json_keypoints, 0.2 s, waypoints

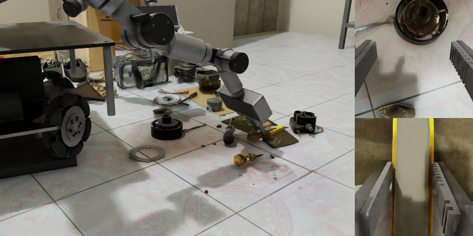R 616 -240 26, 57 6 -82, 11 -99 0, 26. L 394 21 228, -5 -49 -87, -100 9 0, 49. Camera -79 -1089 484, 40 84 -36, 90 -43 0
{"right": {"points": [547.4, -247.5, 124.2, 613.6, -217.3, 26.0, 618.8, -263.2, 26.3]}, "left": {"points": [399.4, 80.4, 332.0, 359.2, 24.1, 227.9, 428.3, 17.9, 227.8]}}

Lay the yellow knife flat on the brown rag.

{"right": {"points": [547.8, -247.7, 121.5, 615.0, -230.4, 23.1, 617.2, -250.3, 23.2]}, "left": {"points": [399.4, 80.3, 332.0, 359.2, 24.0, 228.0, 428.6, 17.7, 227.9]}}
